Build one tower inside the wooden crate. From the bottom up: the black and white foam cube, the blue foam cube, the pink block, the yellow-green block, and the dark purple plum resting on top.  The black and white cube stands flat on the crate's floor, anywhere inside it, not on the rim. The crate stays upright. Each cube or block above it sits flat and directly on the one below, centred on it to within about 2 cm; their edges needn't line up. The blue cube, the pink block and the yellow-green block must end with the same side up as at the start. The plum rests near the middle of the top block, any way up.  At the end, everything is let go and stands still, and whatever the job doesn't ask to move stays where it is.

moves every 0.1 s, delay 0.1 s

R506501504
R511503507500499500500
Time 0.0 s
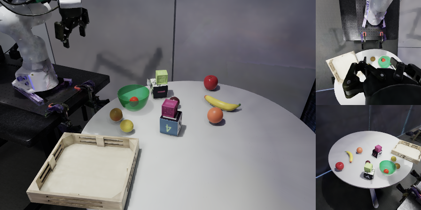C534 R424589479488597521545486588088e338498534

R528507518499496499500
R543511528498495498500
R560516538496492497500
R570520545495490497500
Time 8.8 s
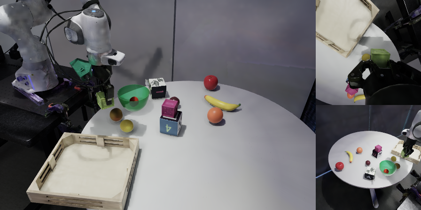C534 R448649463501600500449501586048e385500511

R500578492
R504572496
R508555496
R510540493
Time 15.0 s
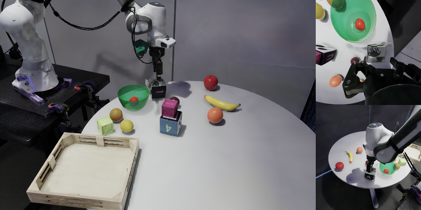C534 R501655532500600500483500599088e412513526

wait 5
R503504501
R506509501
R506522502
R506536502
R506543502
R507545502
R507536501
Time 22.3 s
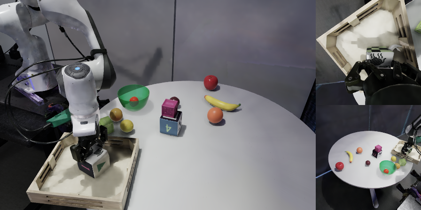C534 R444669408498600500558501582071e405523483

R507498499
R506498499
R504498499
R502499499
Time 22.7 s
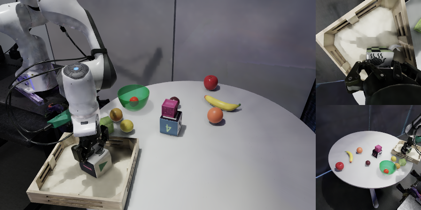C534 R446668408500600500557500582071e405523483

hold
R499499498
R498499498
R498499499
hold
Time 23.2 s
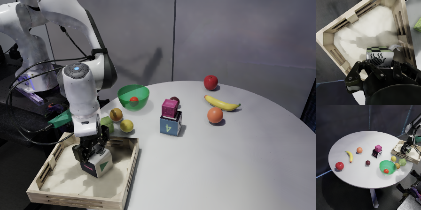C534 R446668408500600500557500582071e405523483

hold
hold
hold
R499499500500499500517
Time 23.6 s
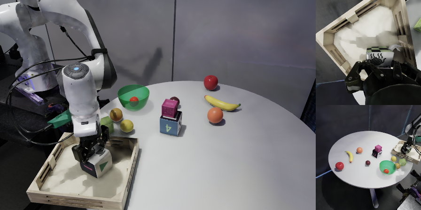C534 R446668408500600500557500582071e405523483

R499500500500499500517
R499500500500500500517
R499499500500500500511
R498493503
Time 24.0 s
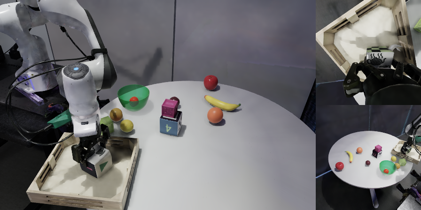C534 R446668407500600500557500582088e405523483

R496486506
R497466507
R498448508
R510435517
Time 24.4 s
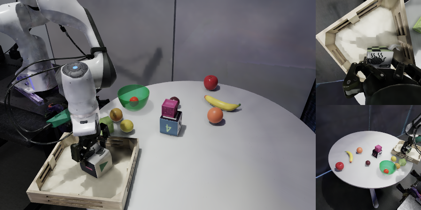C534 R446664407501600501557499582088e403521485

R521429526499498501500
R538438542499498501500
R550450554499497501500
R556465562499496502500
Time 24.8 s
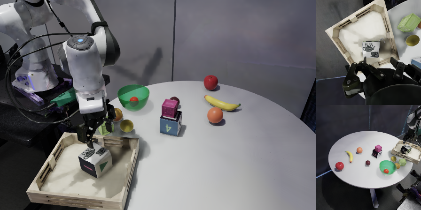C534 R458645414502600501553498585088e400513493

R557477565499496502500
R558485564499495502500
R559489561498495502500
R560491558498495502500
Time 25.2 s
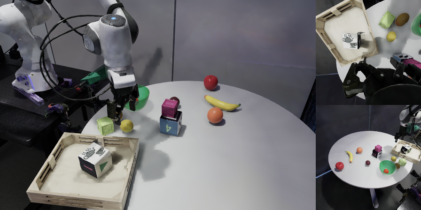C534 R475640431502600502548498588088e402511500

R562492556498495502500
R564496555498495502500
R566500553498495502500
R562506547497496502500
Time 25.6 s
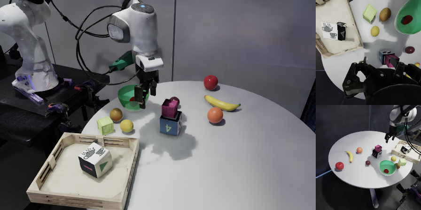C534 R497636453502600502540497592088e407513506

R557510542497498502500
R542514527497499502500
R529516516497501502500
R516513504498502502500
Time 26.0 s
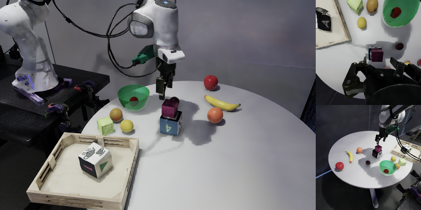C534 R511639466501600502536498593088e414517509

R508508498498502501500
R504503496498502501500
R502500497498502501500
R502500498498502501500
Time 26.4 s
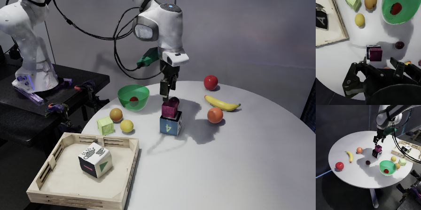C534 R513641465501600502536498593088e416519509

R501500498498502501500
hold
hold
hold
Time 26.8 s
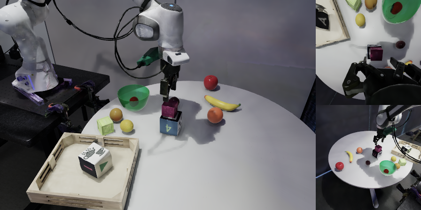C534 R513641465500600500537500593088e416519509

hold
hold
hold
hold
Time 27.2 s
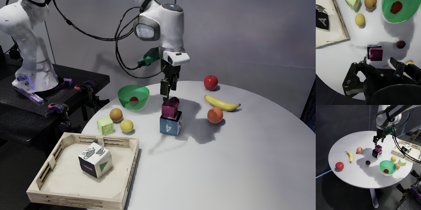C534 R513641465500600500538500593088e417520509

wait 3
R503504500
R505509498
R505521498500498500500
R503532498
R503536497
R504537497
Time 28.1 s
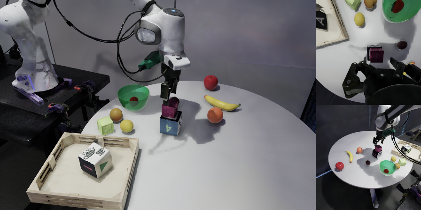C534 R513647465498600501538500593088e419523508

R505529497499498498500
R506521497499498498500
R503510498499498497500
R500504499499498497500
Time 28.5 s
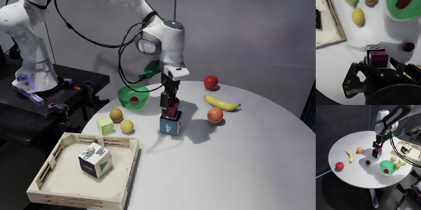C534 R513656465498600500537501593088e422526506

R500500500500498497460
R499500500500498498460
R499500500500498498460
R499500500500498498460
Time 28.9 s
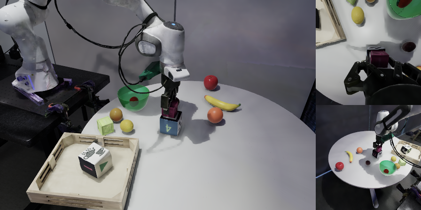C534 R513656465498600500537500593067e422527506

R499500500500498498460
R499500500500498498460
R498500500500498498460
R498500501500499498460
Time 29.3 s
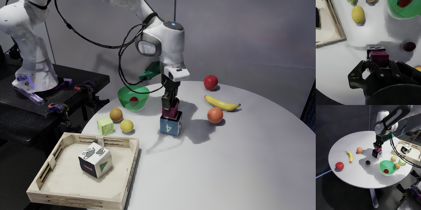C534 R513656464499600500536501593048e422527506

R497500502500500499460
R497499502
R497498502
R497498502
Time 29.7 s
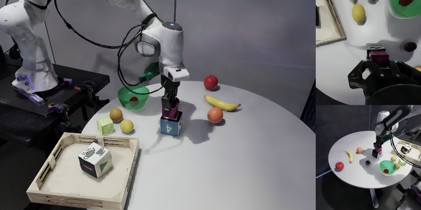C534 R513656464500600499536501593048e422526506

R498498502
R498499502
R499499501
hold
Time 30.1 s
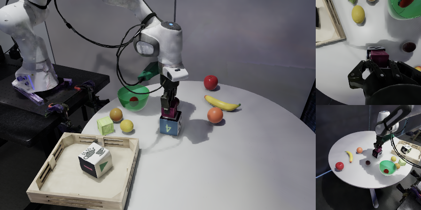C534 R513656465500600500536500593048e422526506

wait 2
R501493500
R501487500
R497476496
R491466492
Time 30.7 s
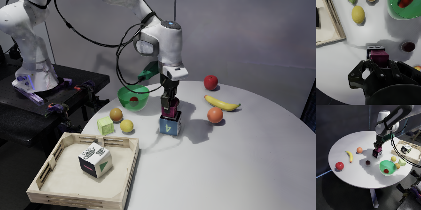C534 R513654465501600500536500593048e421525507

R484467473500505501490
R478471455500508501490
R476486435501513501490
R476499422501517501490
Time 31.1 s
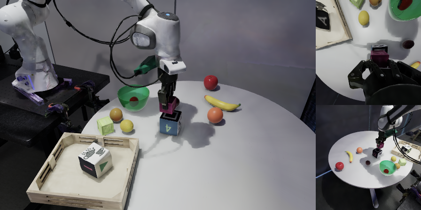C534 R510646457501600499541500591048e417522506

R481521424501516501490
R488538430501514501490
R497558448501509502490
R504573461500505501490
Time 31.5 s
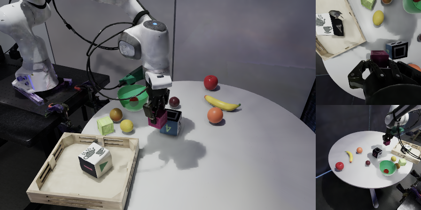C534 R499651434500600501556499583048e417526497

R511571475
R514564484
R516546490
R516532491
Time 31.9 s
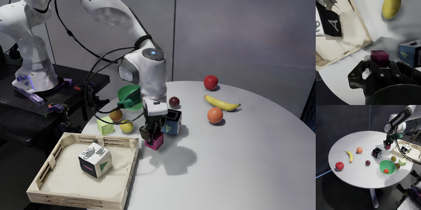C534 R497668430499600500558501582048e422535492

R512520493
R507514496
R507510496
R507508496
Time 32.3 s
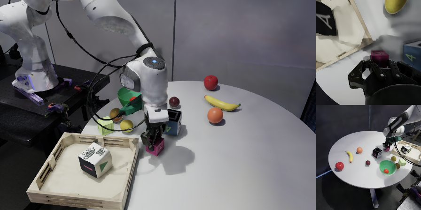C534 R498674429499600500558501582048e424539491

R506506496
R506506496
R506506496
R506506496
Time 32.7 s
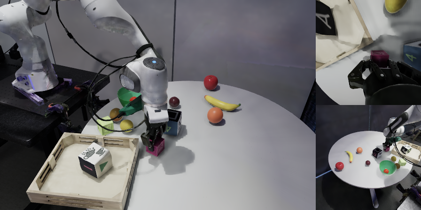C534 R498674429500600500558500582048e424540491

R505505496
R505503497
R504501498
R503500499
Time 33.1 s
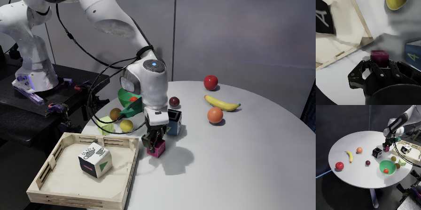C534 R500676428501600500558500582048e425541490

hold
hold
R498499501
R498499501
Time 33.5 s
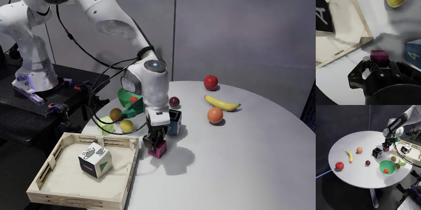C534 R500676428501600500558500582048e425542490

R498499501
R498499501
R498499501
R498499501
R498499501
R498499501501501501530
R498499501501501501530
R499499500500501501530
R500498500500501500522
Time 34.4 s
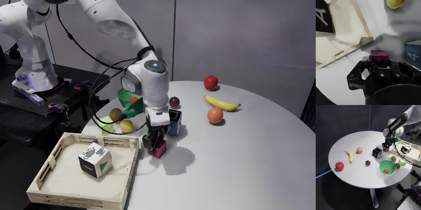C534 R500676429500600500558500582063e425542490

R497493501500501500525
R494487504500501500516
R494470505500500500508
R494454507
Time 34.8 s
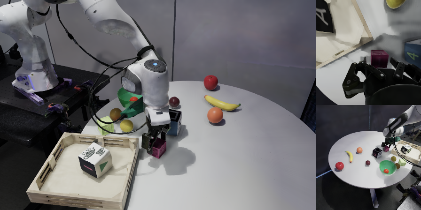C534 R500674428501600500558500582088e424540491

R498438515500499501500
R502428524500497501500
R508437539499492501500
R512449551498489502500
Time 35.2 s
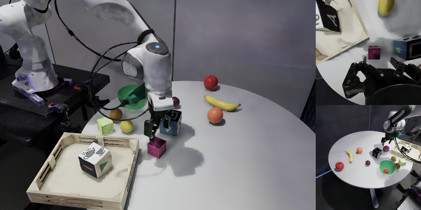C534 R504658431502600501556498583088e421533493

R515473566498485502500
R518491575498481502500
R516506571499483502500
R514513562499485501500
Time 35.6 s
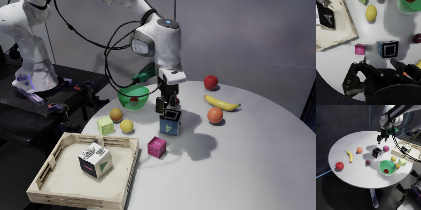C534 R512648449501600501543498590088e420526501

R507516540498490500500
R503517521498493499500
R499513506498496499500
R498510498498498499500
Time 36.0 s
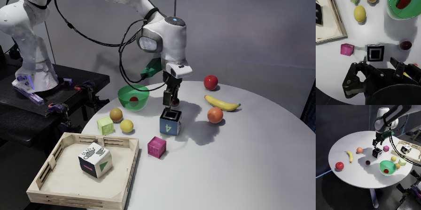C534 R515651464499600502534498594088e421526506

R499507496497498499500
R500506496497498499500
R500505497497498498500
R500505497498498498500
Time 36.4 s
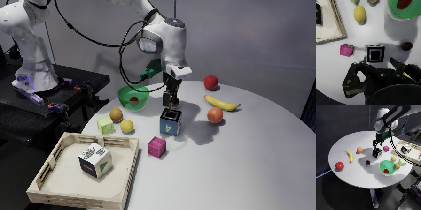C534 R515652464499600502533499594088e422526506

R499505499
R499503500
hold
hold
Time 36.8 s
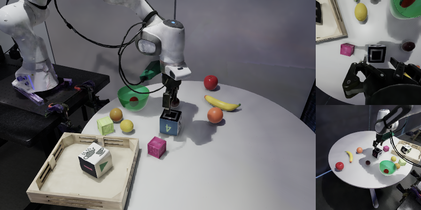C534 R514654463500600500532500595088e422526506

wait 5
R503504499
R506510498
R506524498500499500500
R507537498
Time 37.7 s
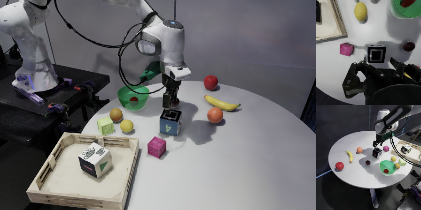C534 R515655463500600500532500595088e422528505

R507543498
R507544497
R508535497
R509525496
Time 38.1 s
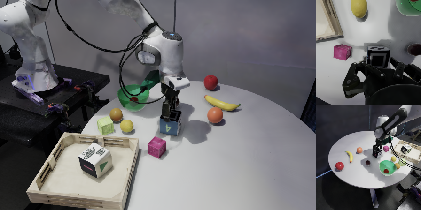C534 R514666464500600500531500595088e425532504

R507514498
R504506499
R504502500500499500460
R504501499500499500460
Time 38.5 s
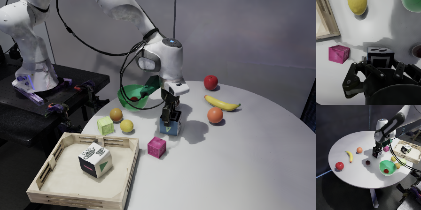C534 R514670464500600500531500595087e427535503

R503501499500500500460
R503501499500500500460
R502502499500500500460
R502502499500500500460
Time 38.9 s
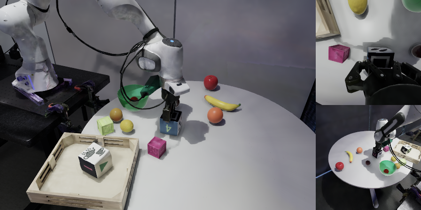C534 R514670464500600500530500595068e427535503

R502502499500500500460
R502502499
R502502499
R502502499
R502502499
R502502500
R501502500
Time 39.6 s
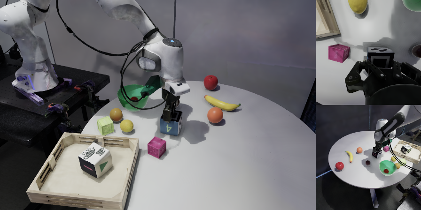C534 R515670463500600500530500595068e427535503

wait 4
R499494501
R499488500
R491471497
R482454494501501501490
